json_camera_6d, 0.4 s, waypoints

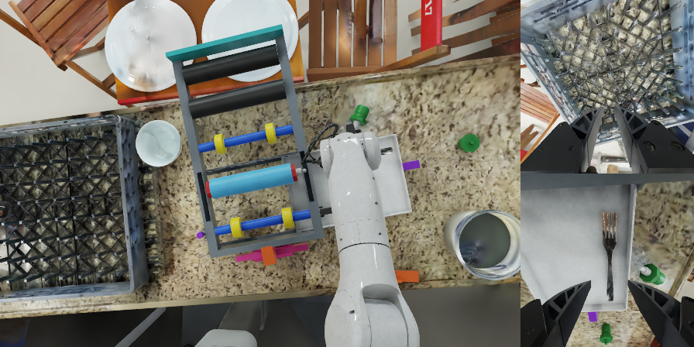R 249 -43 982, 30 -3 95, -16 -99 2, 59. L -609 60 944, -2 -3 100, -24 97 3, 28. Camera 1101, -12 0 -99
{"right": {"position": [0.249, -0.043, 0.982], "rotation": [-0.940, 0.161, 0.300, -0.163, -0.986, 0.019], "gripper": 0.059}, "left": {"position": [-0.609, 0.060, 0.944], "rotation": [0.972, 0.235, 0.026, -0.236, 0.971, 0.028], "gripper": 0.028}}

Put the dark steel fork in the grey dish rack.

{"right": {"position": [0.248, -0.044, 0.989], "rotation": [-0.941, 0.161, 0.297, -0.164, -0.986, 0.017], "gripper": 0.024}, "left": {"position": [-0.608, 0.060, 0.945], "rotation": [0.971, 0.238, 0.012, -0.238, 0.971, 0.028], "gripper": 0.028}}
